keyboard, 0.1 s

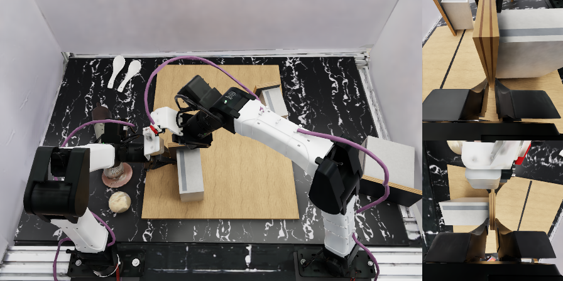R -55 785 464, -55 83 8, -11 -17 98, 13. L -111 895 476, 95 28 13, 8 16 -98, 13. Camera 953, 0 86 51, 100 0 0

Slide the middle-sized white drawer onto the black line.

R> d1 r3 x13 L> a1 f2 q1 x2
